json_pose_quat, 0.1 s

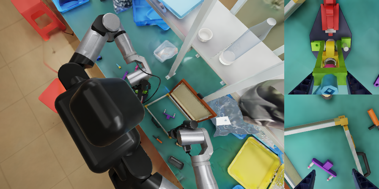R 271 -254 155, 0 0 -100, -96 29 0, 54. L 260 104 139, 0 0 -100, -71 71 0, 46. Camera 118 -109 1044, 13 19 -97, 81 -58 0
{"right": {"position": [0.271, -0.254, 0.155], "rotation": [0.000, 0.594, -0.804, -0.001], "gripper": 0.054}, "left": {"position": [0.260, 0.104, 0.139], "rotation": [0.001, -0.382, 0.924, 0.000], "gripper": 0.046}}

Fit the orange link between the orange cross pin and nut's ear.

{"right": {"rotation": [0.000, 0.594, -0.804, 0.000]}, "left": {"rotation": [0.002, -0.382, 0.924, 0.000], "gripper": 0.006}}
